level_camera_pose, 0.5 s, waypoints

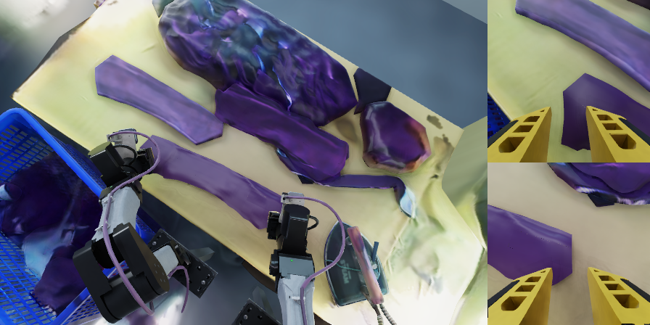R 116 833 72, 6 85 52, 99 1 -13, 38. L -312 833 257, -10 73 67, 99 -1 16, 38. Camera 888, 0 96 26, 100 0 0
R529708268506585552599501487038 L422708314490573567599499516038

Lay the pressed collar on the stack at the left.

R529718273507585553599500485037 L421717318491572569599499515037
